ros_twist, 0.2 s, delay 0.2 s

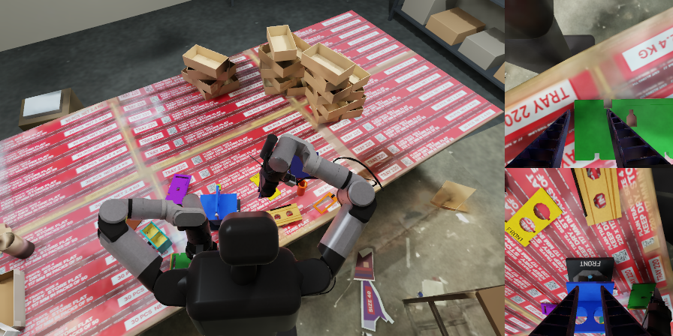R 352 -76 194, 1 21 -98, -100 4 0, 30. L 132 163 37, -49 0 -87, -1 100 1, 48. Camera -200 -37 1220, 55 -1 -83, -6 -100 -3

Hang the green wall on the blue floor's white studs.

right_twist: {linear: {x: 0.000, y: 0.000, z: 0.000}, angular: {x: 0.00, y: 0.00, z: 0.00}}
right_gripper: {position: 0.030}
left_twist: {linear: {x: -0.002, y: 0.003, z: -0.018}, angular: {x: 0.00, y: 0.00, z: 0.00}}
left_gripper: {position: 0.049}
